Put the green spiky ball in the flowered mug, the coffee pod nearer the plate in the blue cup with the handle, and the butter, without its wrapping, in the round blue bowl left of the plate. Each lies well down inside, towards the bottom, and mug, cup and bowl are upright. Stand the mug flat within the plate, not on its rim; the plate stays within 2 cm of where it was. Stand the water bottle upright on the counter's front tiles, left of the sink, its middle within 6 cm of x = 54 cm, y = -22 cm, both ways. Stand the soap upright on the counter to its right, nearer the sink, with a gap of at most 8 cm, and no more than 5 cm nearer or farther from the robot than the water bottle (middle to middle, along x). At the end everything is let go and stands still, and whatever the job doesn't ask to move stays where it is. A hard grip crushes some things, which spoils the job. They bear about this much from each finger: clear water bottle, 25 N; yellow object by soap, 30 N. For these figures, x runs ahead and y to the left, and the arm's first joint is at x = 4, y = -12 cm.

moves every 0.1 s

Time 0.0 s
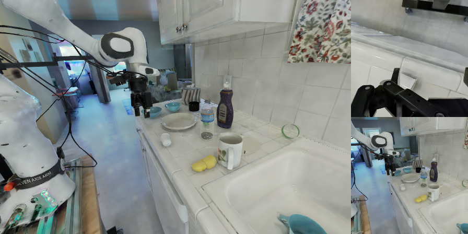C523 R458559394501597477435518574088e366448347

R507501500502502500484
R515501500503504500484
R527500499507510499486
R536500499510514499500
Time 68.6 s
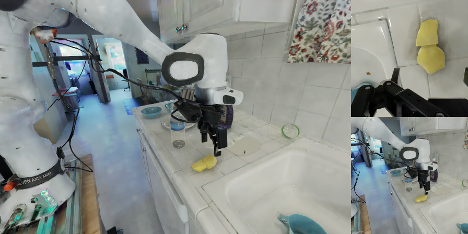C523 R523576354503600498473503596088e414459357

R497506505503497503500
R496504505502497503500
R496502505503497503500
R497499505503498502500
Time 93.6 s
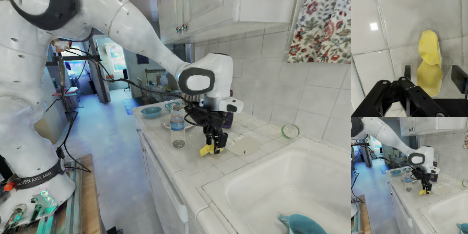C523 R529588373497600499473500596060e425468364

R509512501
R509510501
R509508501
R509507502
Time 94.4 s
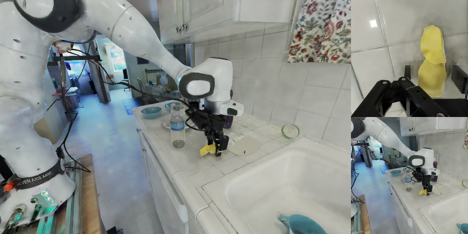C523 R531591373500600500473500596060e426469364

R503500500
R502498501
R502498501
R501498501
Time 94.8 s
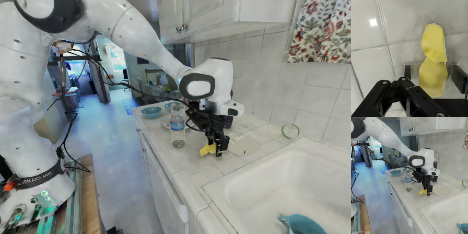C523 R532591373500600500472500596060e427469364

hold
hold
hold
hold
R499500500499500501480
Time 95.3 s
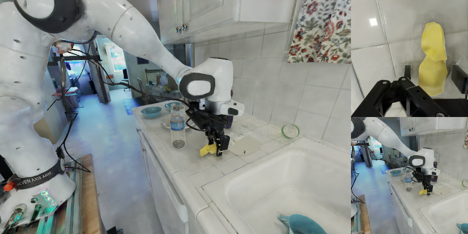C523 R532590373500600500472500596059e427469364

R499500500499500501480
R499500500499500501483
R499500500499500501493
hold
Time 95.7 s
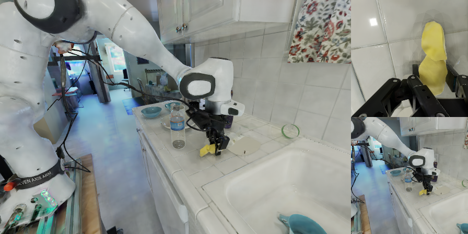C523 R532590373500600500472500596041e427469364

hold
hold
hold
hold
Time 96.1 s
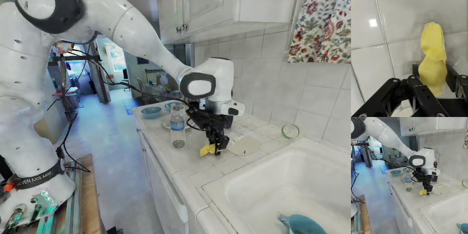C523 R532590373499600500472500596041e427469364

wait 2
R500500496
R501500494
R501500494
R501500494
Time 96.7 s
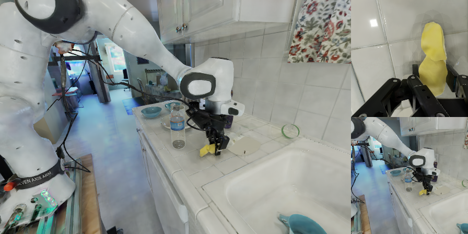C523 R532590373499600500472500596041e427469364

R501500495
R501500496
R501500497
R500500498
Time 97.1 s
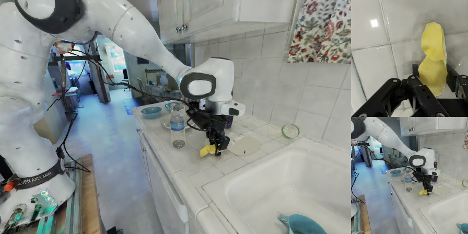C523 R532590372499600499472500596041e427469364

hold
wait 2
R500500500500500500505
R500500500500500500505
hold
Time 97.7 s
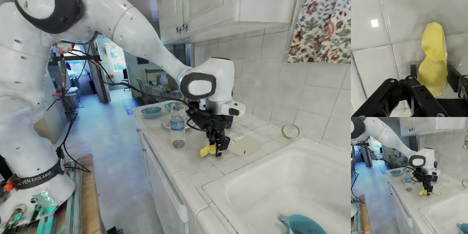C523 R532590372499600499472501596046e427469364

hold
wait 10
R500500500500500500493
R500500500500500500493
R500500500500500500494
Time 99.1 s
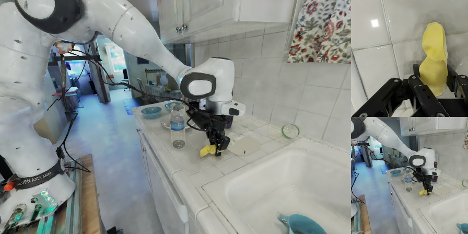C523 R532590372499600499472501596039e427469364

hold
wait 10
R500500501501500500505
R500500501501500500505
R500500500500500500505
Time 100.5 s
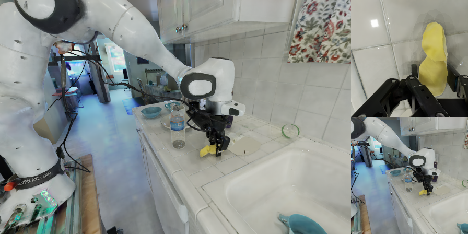C523 R532591372499600499472500596044e427469364

hold
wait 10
R500500500500500500493
R500500500500500500493
R500500500500500500494
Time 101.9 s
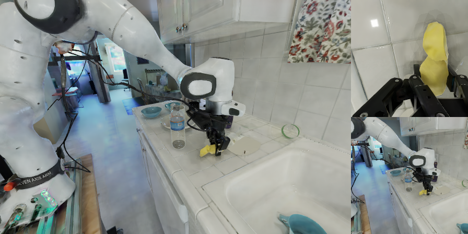C523 R532590372499600499472500596037e427469364

hold
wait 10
R500500500500500500505
R500500500500500500505
R500500500500500500505
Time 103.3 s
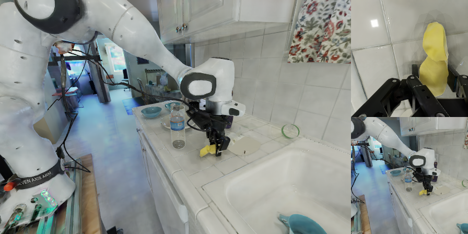C523 R532591372499600499472500596042e427469364

hold
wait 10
R500500500500500500493
R500500500500500500493
R500500500500500500495
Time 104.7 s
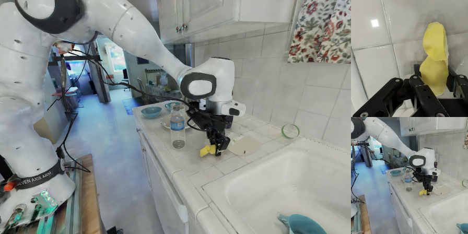C523 R532590371499600499472501596036e427469364

hold
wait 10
R499500501501500500505
R499500501501500500505
hold
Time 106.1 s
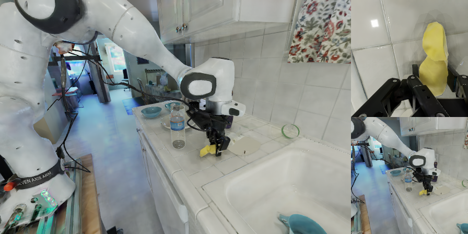C523 R532591372499600499472500596041e427469364

hold
hold
hold
hold
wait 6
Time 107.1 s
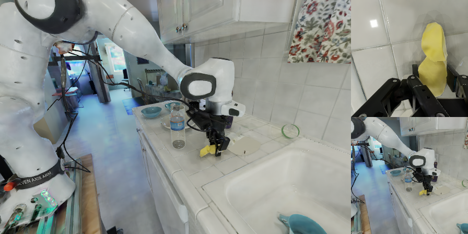C523 R532591372499600500472500596041e427469364

hold
R500499499500500500493
R500499499500500500493
R500499500500500500495
hold
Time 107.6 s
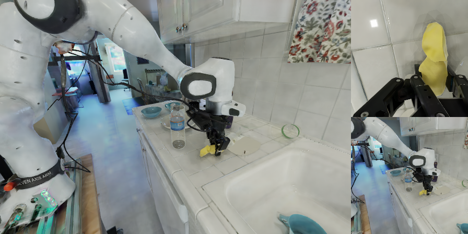C523 R532591372499600500472500596035e427469364

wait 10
R500500499500500500505
R500500499500500500505
hold
hold
